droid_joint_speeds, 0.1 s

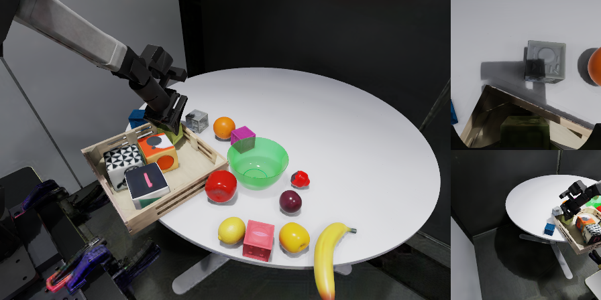R joints 12 118 73 -14 -2 -4, 438 99 55, 50 15 -86, 29 -96 0, 51. Camera 126 -430 484, 55 52 -65, 68 -73 0

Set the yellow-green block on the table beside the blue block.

[0.04, -0.27, 0.17, -0.25, 0.01, 0.04, 0.41]
